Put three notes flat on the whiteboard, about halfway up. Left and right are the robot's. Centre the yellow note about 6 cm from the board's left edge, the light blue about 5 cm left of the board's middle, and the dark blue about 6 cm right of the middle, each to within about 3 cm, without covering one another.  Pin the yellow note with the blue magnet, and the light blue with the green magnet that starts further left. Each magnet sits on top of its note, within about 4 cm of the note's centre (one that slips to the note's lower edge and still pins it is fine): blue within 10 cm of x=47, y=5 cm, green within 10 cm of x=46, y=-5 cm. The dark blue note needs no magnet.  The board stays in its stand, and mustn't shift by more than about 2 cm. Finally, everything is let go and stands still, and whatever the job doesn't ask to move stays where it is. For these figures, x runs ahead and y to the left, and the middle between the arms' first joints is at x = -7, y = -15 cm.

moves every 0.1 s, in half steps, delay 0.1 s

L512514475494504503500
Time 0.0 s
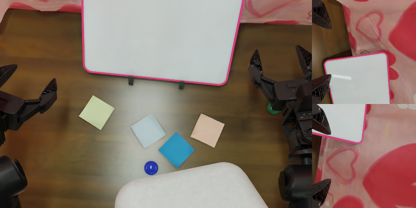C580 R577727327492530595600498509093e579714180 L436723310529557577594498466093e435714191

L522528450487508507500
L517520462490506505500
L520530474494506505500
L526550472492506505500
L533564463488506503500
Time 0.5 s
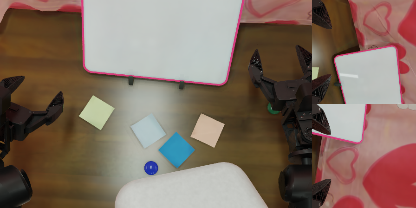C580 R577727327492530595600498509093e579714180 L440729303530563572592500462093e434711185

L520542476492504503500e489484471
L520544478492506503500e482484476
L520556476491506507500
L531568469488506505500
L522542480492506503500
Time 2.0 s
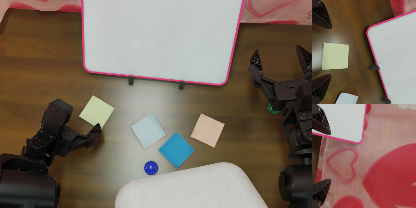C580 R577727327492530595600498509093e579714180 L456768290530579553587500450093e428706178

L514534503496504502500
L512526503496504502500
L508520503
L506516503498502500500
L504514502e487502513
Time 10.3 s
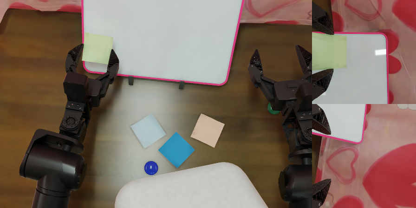C580 R577727327492530595600498509093e579714180 L468746334514534593599503484073e437715192

L513498561520494496500
L513506551516494495500
L512512541510496495500e498508542
L508516541510496497500e488506547
L507514532
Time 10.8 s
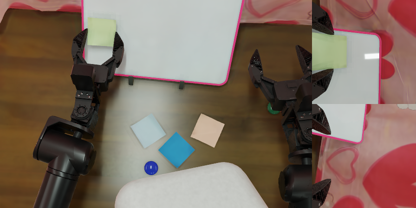C580 R577727327492530595600498509093e579714180 L469746345511522597599501489073e437716200

L506516518
L503504510500500498514
L504500504500500498511e487498511
L504498502500500498508e487498507
hold
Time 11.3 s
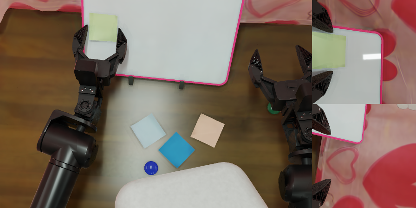C580 R577727327492530595600498509093e579714180 L470748348511521597599501489083e435717205

hold
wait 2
L499488490
L498478478
L494458458
L491446447e458480456
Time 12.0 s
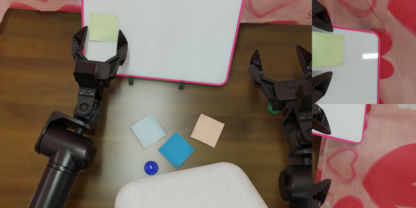C580 R577727327492530595600498509093e579714180 L470745345511521597599501488083e433716203

L493462466e468484475
L499488488
L500504496
hold
hold
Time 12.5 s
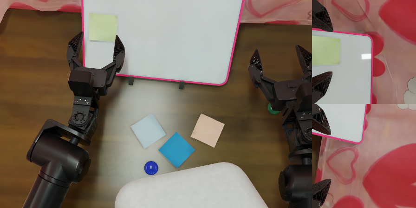C580 R577727327492530595600498509093e579714180 L469739340511521597599501489083e428713198

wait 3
L504492472492506505485
L507484443487514507485
L502478456493512507488
L504492453493510507495
L510502437489512507500
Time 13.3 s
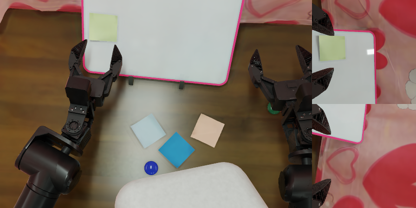C580 R577727327492530595600498509093e579714180 L470737331517528594598504481069e422709193

L512504429487514507500
L512506431489514507500
L512510431489514507500e478468460
L514514431487514507500e483470461
L514514432487514507500
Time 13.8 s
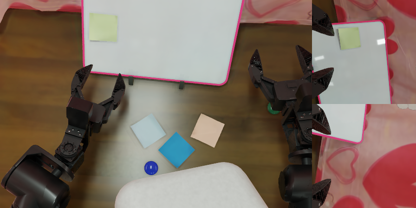C580 R577727327492530595600498509093e579714180 L474740311527541587594507468068e413701183

L514516432489514507500
L514518434489514507500
L516520432487514507500
L518520432487514507500
L518520434487514507500
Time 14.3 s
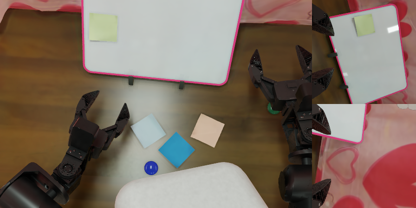C580 R577727327492530595600498509093e579714180 L478745296533552579590509457068e408693178

L518524434487514507500
L520524434488514505500
L520526434486516505500
L522528434487516507500
L522528436489514507500e493488495
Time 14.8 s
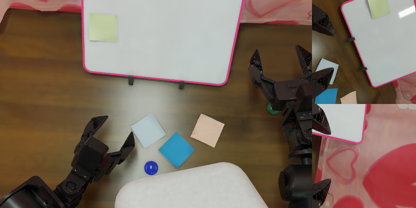C580 R577727327492530595600498509093e579714180 L483752278540563567582508443068e402686176

L522530434487514507500e495490494
L524532436486514505500
L525532440486514505500
L525536440487514507500
L527536447489514507500
